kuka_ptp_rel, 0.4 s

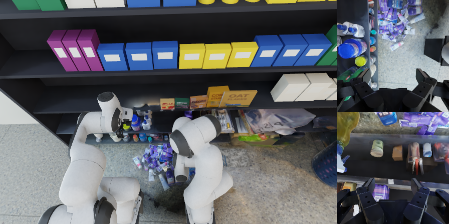R joints 27 18 3 -168 -145 118 -48, 353 -142 17, 84 -9 -54, 5 99 -9, 68. L joints 1 -42 0 -153 -1 112 44, 334 231 319, 2 -2 -100, -100 -3 -2, 85. Camera -165 -40 1250, 56 0 -83, -1 -100 0

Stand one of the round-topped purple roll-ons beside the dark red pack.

R: PTP_REL {A1 -1.21, A2 2.02, A3 0.75, A4 4.51, A5 -0.57, A6 16.90, A7 -4.47}
R: GRIP(68.3)
